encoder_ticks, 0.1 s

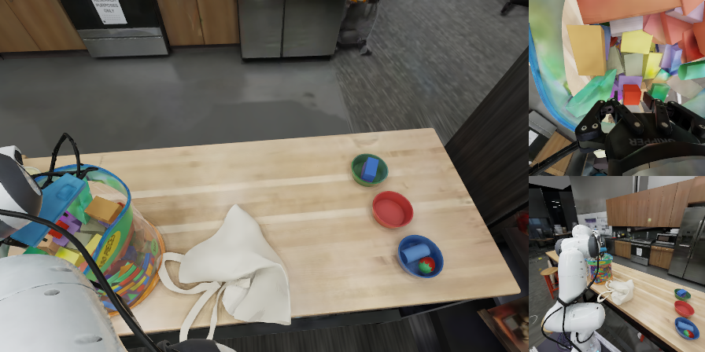R joints 32 22 0 -85 3 116 -23, 597 385 222, 8 12 -99, -80 60 1, 60. Camera 229 -10 826, 51 -14 -85, -27 -96 0
2408,2296,2052,1081,2085,3364,1789,60

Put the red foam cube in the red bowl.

2408,2297,2052,1081,2084,3362,1789,56
